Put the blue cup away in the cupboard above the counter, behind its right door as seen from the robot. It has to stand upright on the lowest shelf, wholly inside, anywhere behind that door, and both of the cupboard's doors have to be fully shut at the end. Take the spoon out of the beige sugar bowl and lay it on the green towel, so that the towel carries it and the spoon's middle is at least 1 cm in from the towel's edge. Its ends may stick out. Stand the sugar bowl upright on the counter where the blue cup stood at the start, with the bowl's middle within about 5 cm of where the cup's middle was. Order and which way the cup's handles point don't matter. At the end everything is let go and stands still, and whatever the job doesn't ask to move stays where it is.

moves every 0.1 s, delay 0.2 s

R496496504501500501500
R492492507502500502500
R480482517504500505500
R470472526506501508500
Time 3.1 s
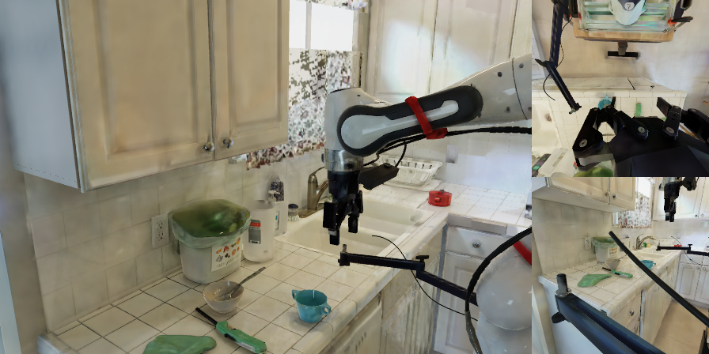C514 R545603489504600497440500420088e637520419

R457460538508501510494
R449453546509501512494
R444449552509501512492
R442448555509501513500
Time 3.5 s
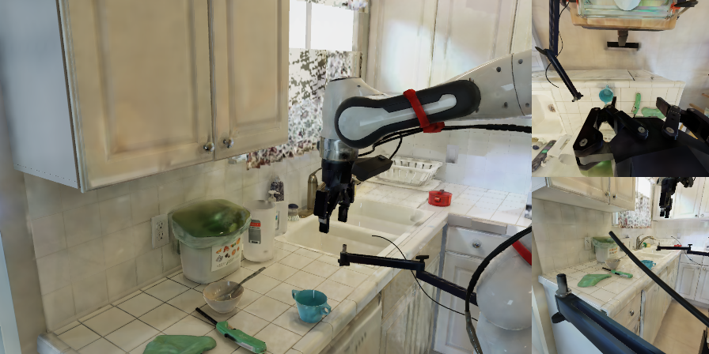C514 R534592498492600506439500420082e634519421

R441448556510501513494
R441448557510501513500
R441448556510501512494
R441447557510501512500
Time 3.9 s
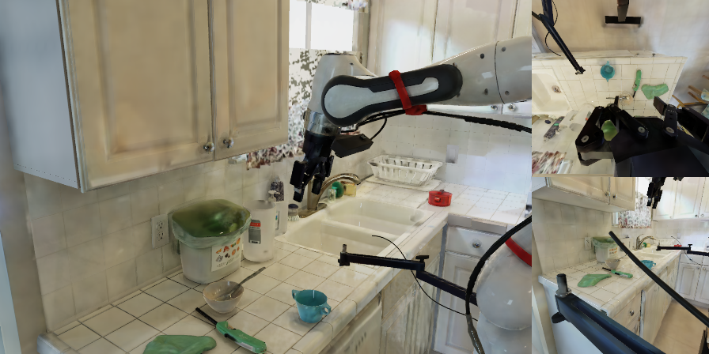C514 R520579511480597515438500421075e627517426

R440447557510501513493
R440447558510501513500
R440447557510501513494
R440447557510501513500
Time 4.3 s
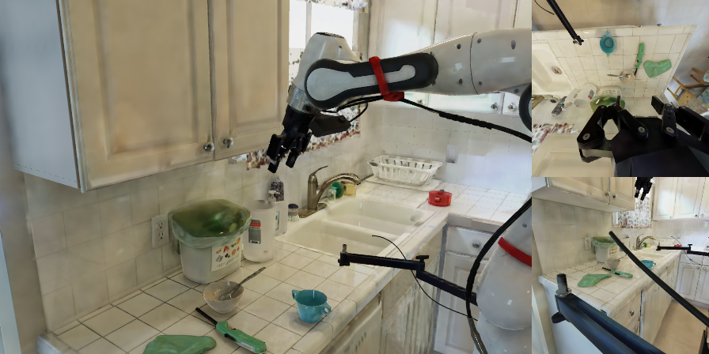C514 R502562528466590528437500422068e617516434

R445452551509500512495
R450456547508500511500
R461466537506500508500
R471474529504500506500
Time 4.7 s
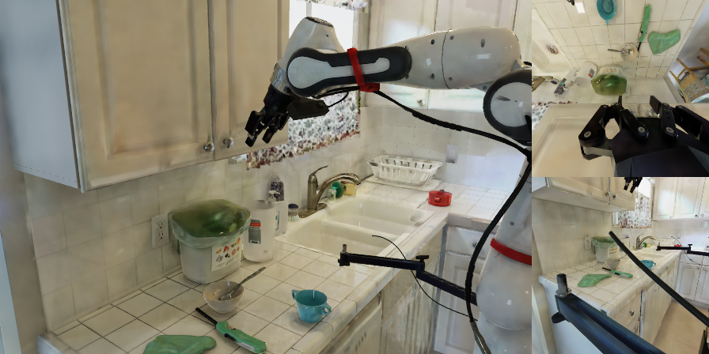C514 R489550540457583536437500423063e609516440

R481482520503500504500
R488488514502500503500
R493491510
R496492508
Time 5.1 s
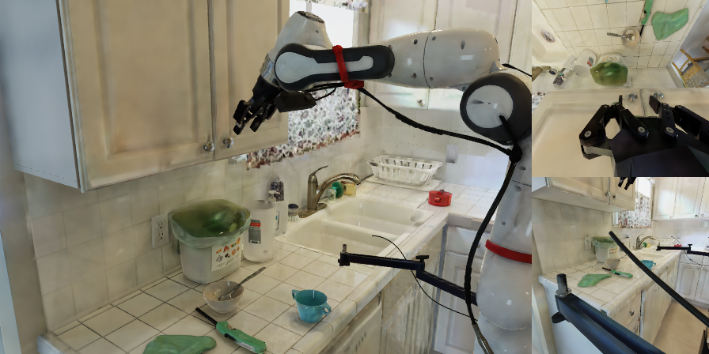C514 R483545546454580539436501423063e604517444

R497493507
R497493507
R497495506
R497497503
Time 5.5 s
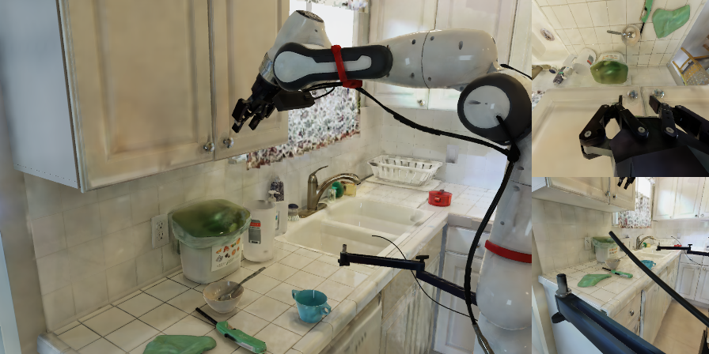C514 R483544547453579540436501423063e603518445

R497499501
hold
hold
hold
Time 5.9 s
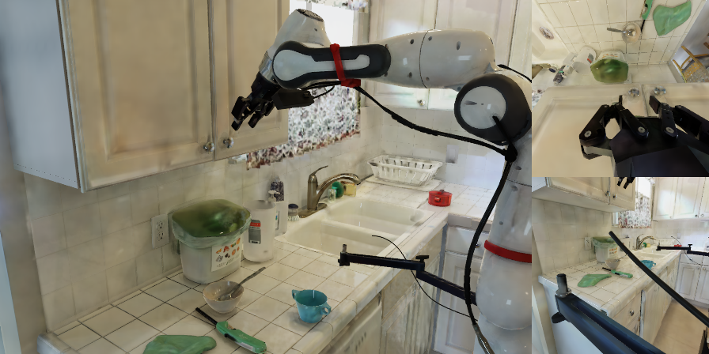C514 R482543548453579540436500423063e602518446

hold
hold
hold
hold
hold
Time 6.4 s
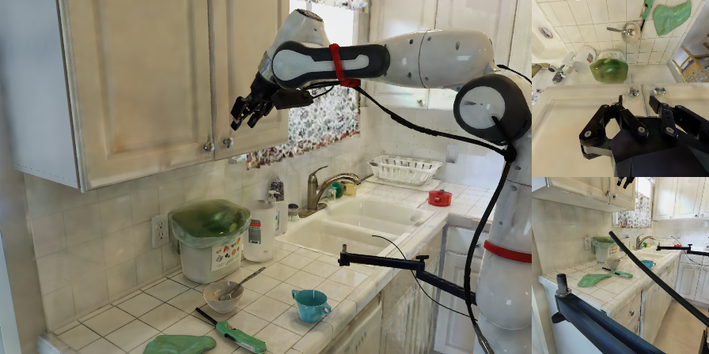C514 R482544548453579539436500423063e601518446

hold
R498504502
R494508504
R486517510
R479525515
R473532519
R469534521500499500500
R476523516
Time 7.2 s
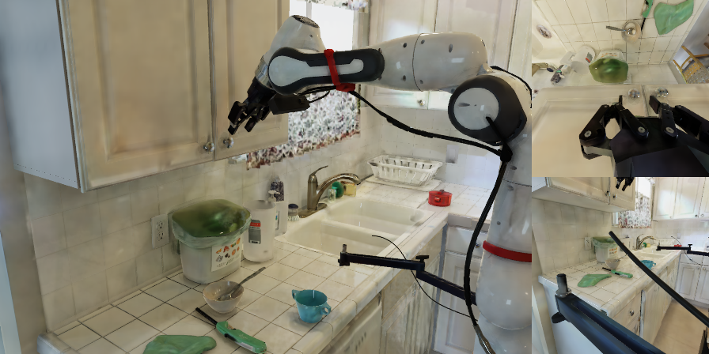C514 R477551551453579539436500423063e598519449

R484512510
R492502505
R496496501
R498495500500500500460
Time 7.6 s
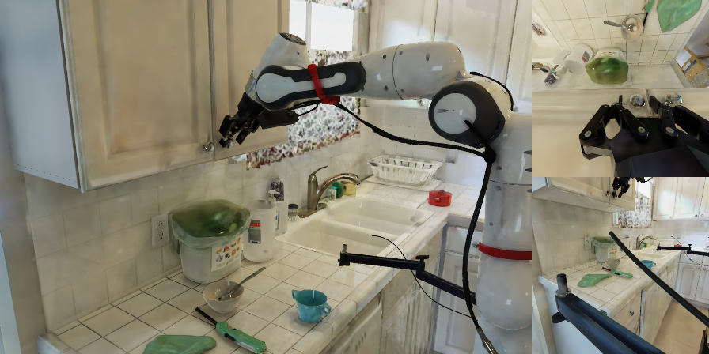C514 R473556555453579539437500423063e594521452

R498497499500500500460
R499500499499500500460
R499502499499500499460
R500502500499500499460
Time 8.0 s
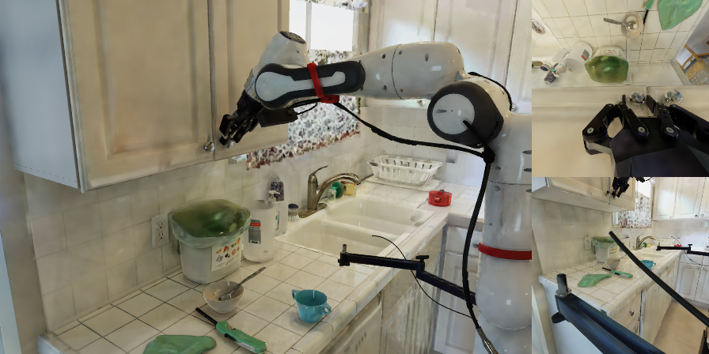C514 R472555555452578539437500422037e594521452

R501502501500500499467
R507502498500498499466
R513502494500495499466
R527502487500490499490
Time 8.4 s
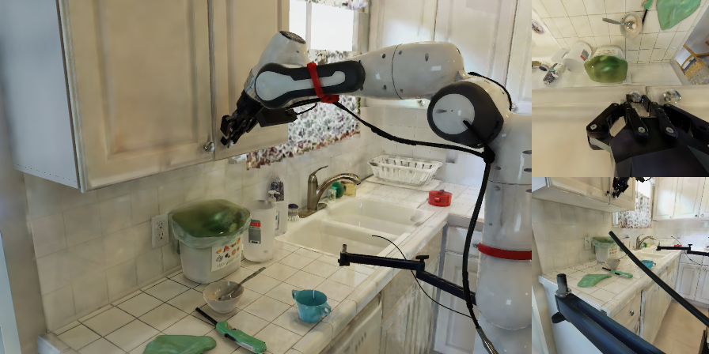C514 R472555555452578539437500422033e594521452

R541502479500485499490
R563502471500480499490
R580502466501476498490
R595502466501474498490
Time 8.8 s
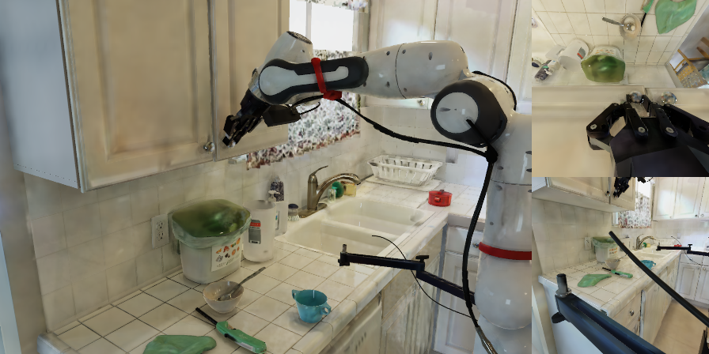C514 R478554551446578530450498413033e600519448

R604502469502473499490
R608502477502472499490
R608502485502473500490
R605502495502474501490
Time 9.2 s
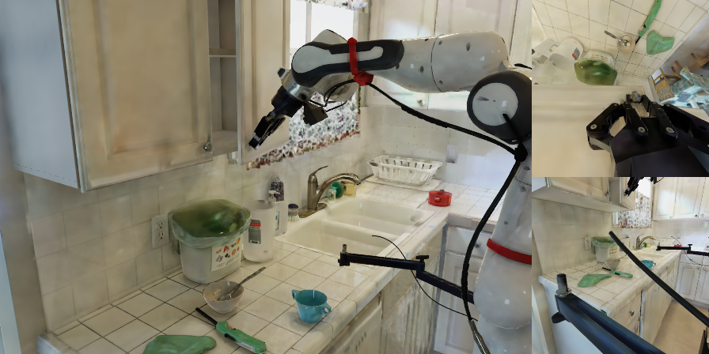C514 R502554542441580512479499402033e613516441

R600502502502475502490
R594502510501476502490
R589502516501477502490
R576502519500480502490
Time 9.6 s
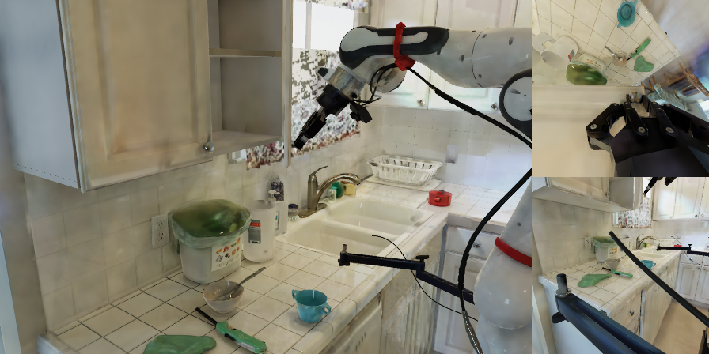C514 R527554540440580497505500400033e623516438

R563502520499482501490
R544502517499486500490
R530502513498490499490
R517503508498494499490
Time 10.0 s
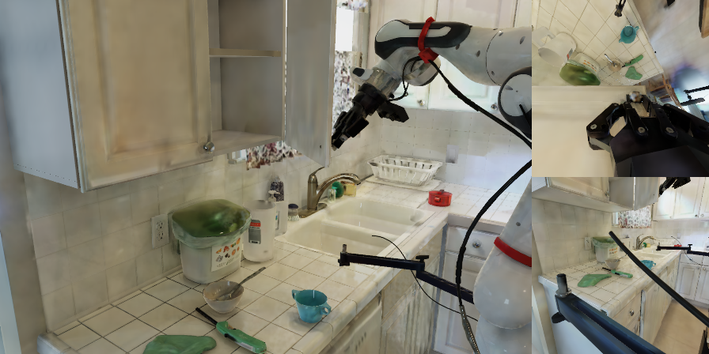C514 R549554545440579484527502404033e624517441

R508503505498497499490
R503503502498499499533
R501502501498500499533
R501502501498500500533
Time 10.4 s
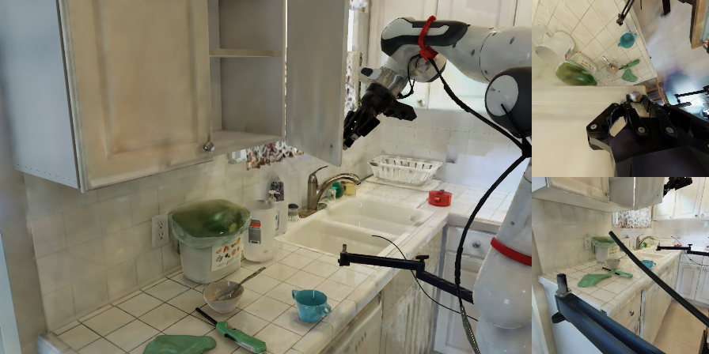C514 R552554546441579482531501405037e622517444

R501502501498501500526
R502502501499501500517
R503502501499501500508
R502500500
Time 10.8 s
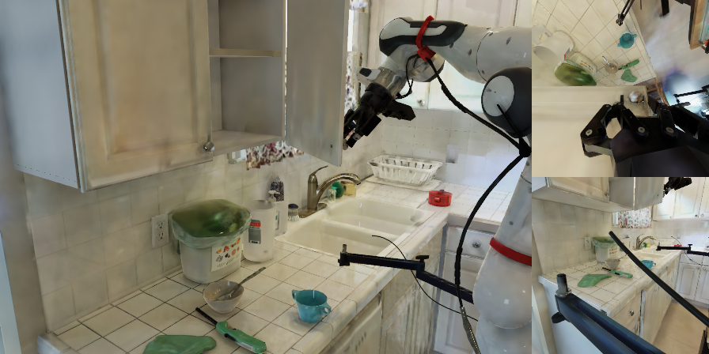C514 R552555546442579481531500405066e622517444

hold
hold
hold
R499500498
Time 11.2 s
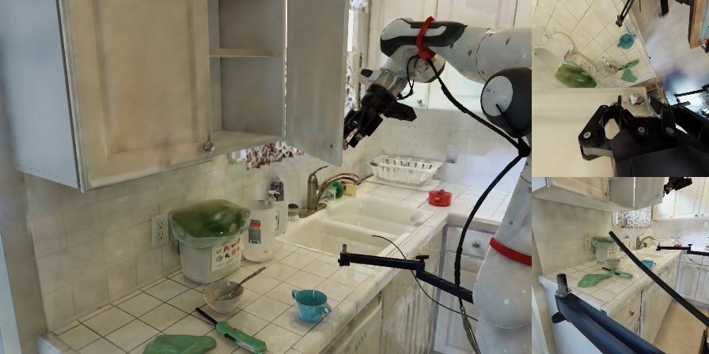C514 R553555546442579481531500405066e622517445

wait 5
R505493501
R510486503
R518479502500501499500
R524474502500502498500
R527486492501506493500
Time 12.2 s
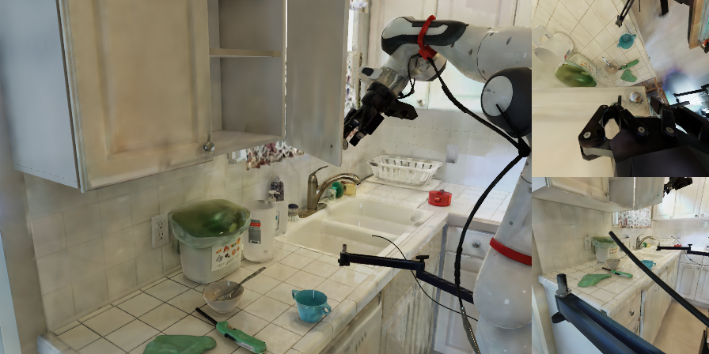C514 R556551546441579481531500405066e623517444

R529500481501509488500
R534518462502513481500
R537531446503517477500
R540541436505521475500
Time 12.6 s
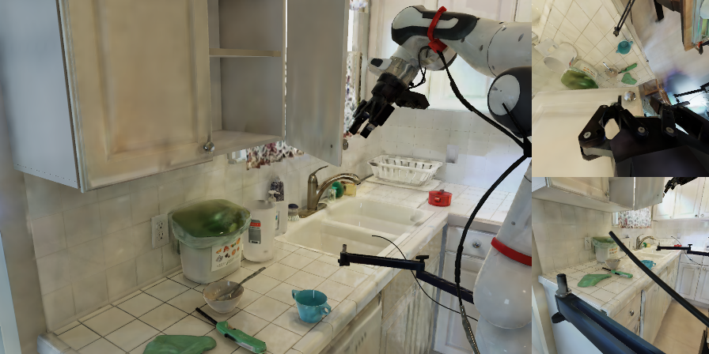C514 R565551541451586485522495403066e628517437

R542547430507523474500
R535555431509524474500
R527561436512525474500
R506569450515526476500
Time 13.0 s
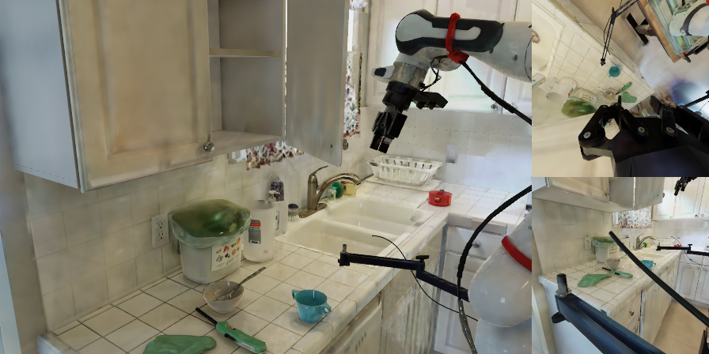C514 R575561522475597493499493400066e636521420

R490575464518525478500
R472578480520524481500
R461579493520522484500
R454577501521521486500
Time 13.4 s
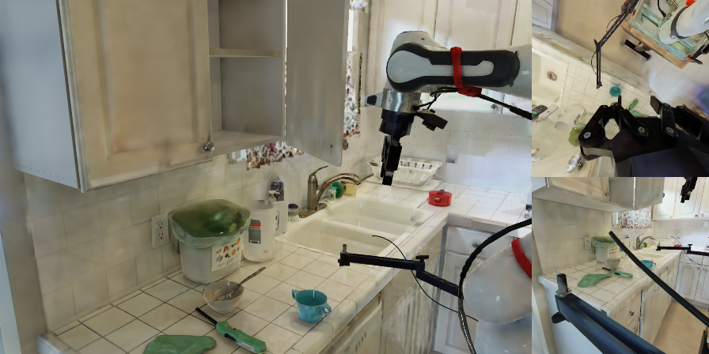C514 R570578509495600507478506403066e638524407

R452574506521521487500
R450572509520520487500
R447570511520519487500
R444570512519519488500
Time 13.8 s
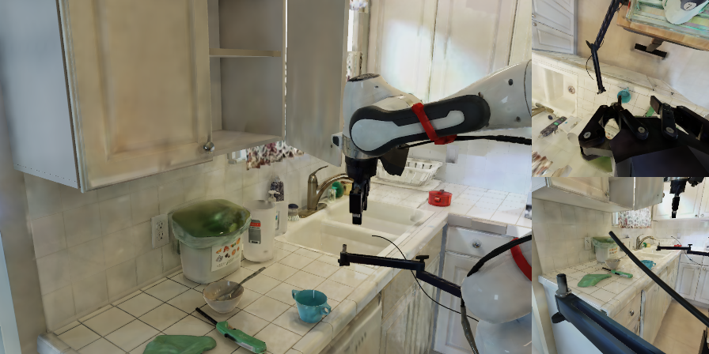C514 R554599507512596525460527413066e629523406

R441571512518519489500
R438571515518519493500
R435572518518519498500
R437575526519518508500
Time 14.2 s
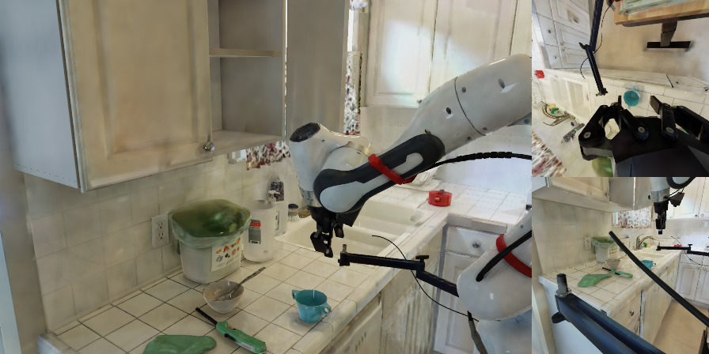C514 R540619508532586540449551431066e612519419

R442577531520517516500
R453573536520515524489
R463567536519512529489
R475557535518508532486
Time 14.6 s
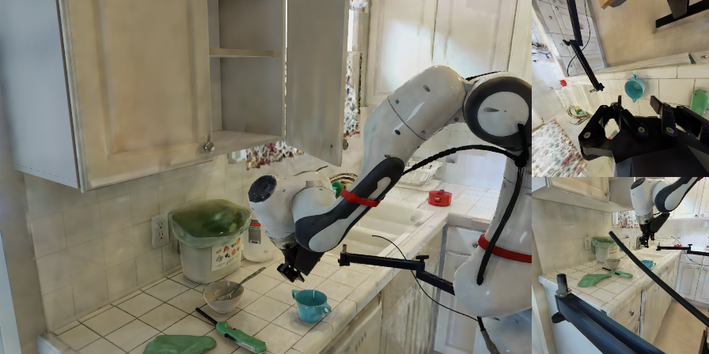C514 R525638516533577555433560456063e597519442

R484548534518505534494
R493539528516503532492
R499533521513501529500
R501524510508499522500
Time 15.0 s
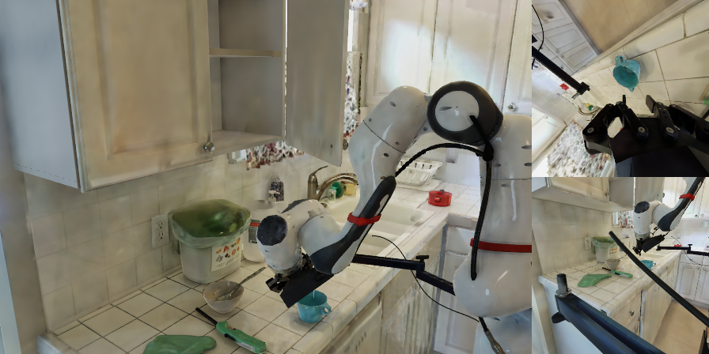C514 R520654532512568572411540477047e591524459

R501518503505498516500
R500511496502498509500
R499507493500497505500
R499506491499497502500
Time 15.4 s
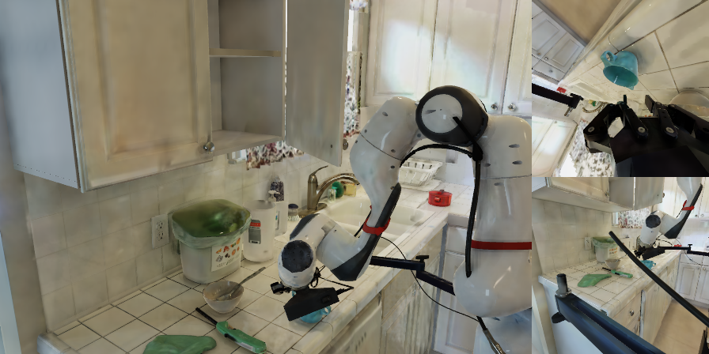C514 R521658536503562578406527482046e590526464

R500505491498496501500
R500506490498496500500
R500506490498496500500
R501505492498497500500
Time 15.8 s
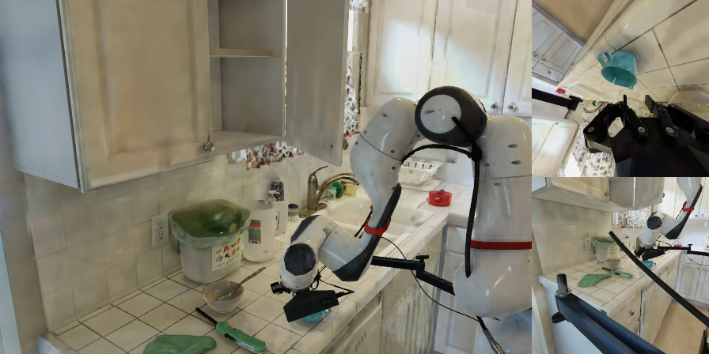C514 R520658535502563578405526481046e590526464

R501503494
R501500497
R501498499
R501497501
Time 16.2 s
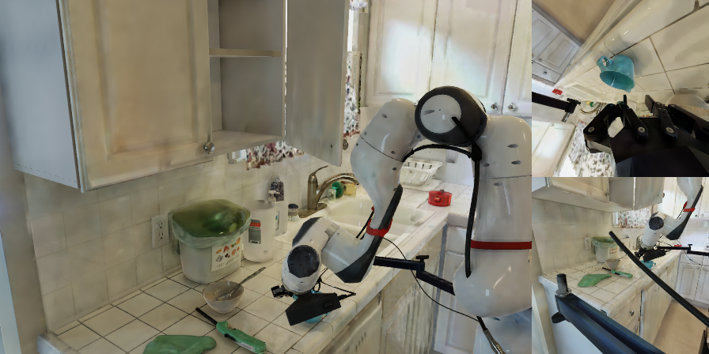C514 R520660533500564577406526479046e590526464

R501497501
R501497501
R502498501
hold
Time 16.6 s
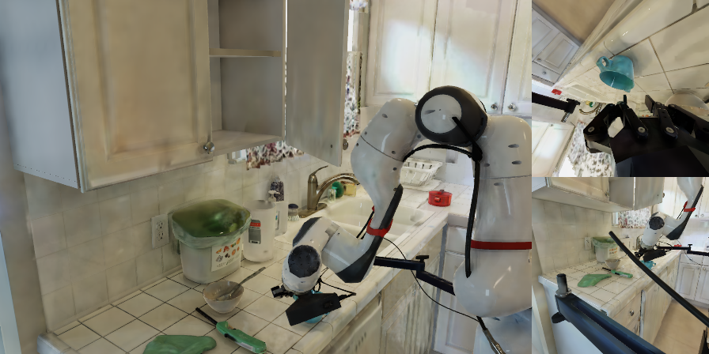C514 R520659533500564577406526478046e590526463

hold
hold
hold
hold
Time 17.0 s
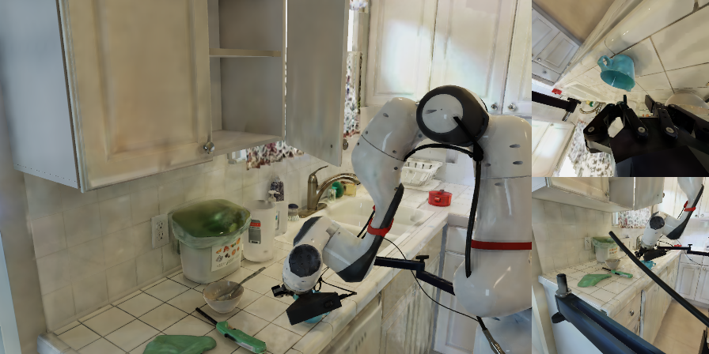C514 R520659534500564577406526479046e591525463

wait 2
R500506503
R500512506
R502524512
R503535517
R503543521
